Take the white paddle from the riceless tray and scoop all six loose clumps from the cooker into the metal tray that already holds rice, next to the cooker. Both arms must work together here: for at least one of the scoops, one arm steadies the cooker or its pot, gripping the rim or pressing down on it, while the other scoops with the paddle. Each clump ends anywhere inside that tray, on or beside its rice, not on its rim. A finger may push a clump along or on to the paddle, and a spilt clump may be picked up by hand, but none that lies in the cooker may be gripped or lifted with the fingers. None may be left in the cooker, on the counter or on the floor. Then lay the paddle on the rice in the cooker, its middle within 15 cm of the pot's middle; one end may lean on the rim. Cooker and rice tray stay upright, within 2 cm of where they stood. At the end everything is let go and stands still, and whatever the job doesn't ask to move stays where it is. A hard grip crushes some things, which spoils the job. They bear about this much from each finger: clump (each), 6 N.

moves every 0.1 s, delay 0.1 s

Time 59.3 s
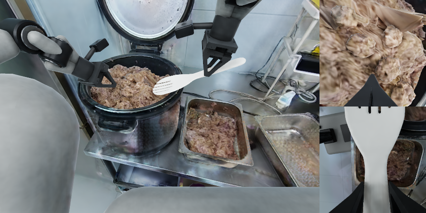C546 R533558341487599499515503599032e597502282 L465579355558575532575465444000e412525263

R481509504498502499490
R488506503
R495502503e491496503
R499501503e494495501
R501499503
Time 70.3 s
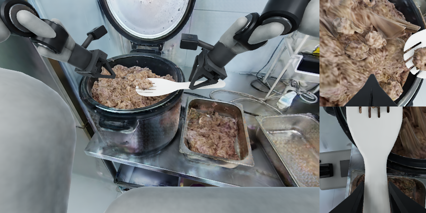C546 R529569342448585507512500599032e610516275 L467570355558575533576466445000e413520262

R557497491500506499490
R557498491499505498490
R558499492499505497490
R558500493500505496490
R557504494500505496490 L498499504
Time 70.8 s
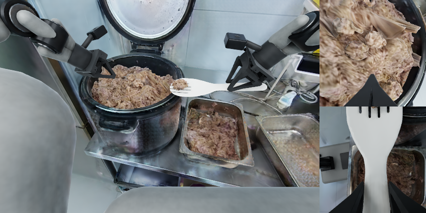C546 R553568338450586510519500598032e617508256 L467570355558575533576466445000e413520262

R557508493499505496490 L497498507501500501500
R554520495498505495490 L494499516502499504500
R550528495498505494490 L492500522502499506500
R538541495498503495490 L493504524502499505500
R530547496498503495490 L495508521502500504500
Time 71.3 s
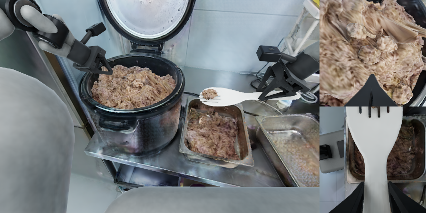C546 R578576334457590511523499597032e618504245 L463570361553577535579471445000e414524267

R522552498499502495490 L498515514
R516553499499501495490 L499519509
R510552500499501495490 L500520505
R508550500499501494490 L500520504
R503540501498501490490 L502513501
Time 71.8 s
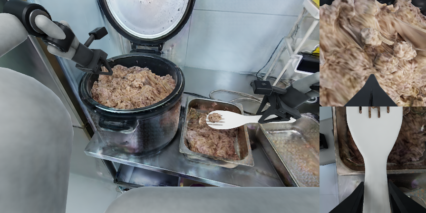C546 R586598332464593509525500597032e619510249 L461575367550578536580474445000e415529271

R500531502497501486490 L502507500
R492512505497500483490 L502503500
R485499507496499482490 L502502500
R480487508496498483490e494516526 L501502500
R481483509497499483490e491514528 L502502500
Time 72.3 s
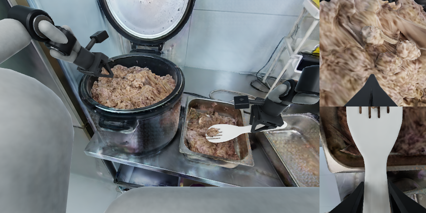C546 R585610332491600501526501597032e618519260 L461578367551578536579474445000e416530271

R481483507497499484490 L501502500
R482483505496499484490
R485479509498499485490
R490477512500500486490
R497478509501501492490
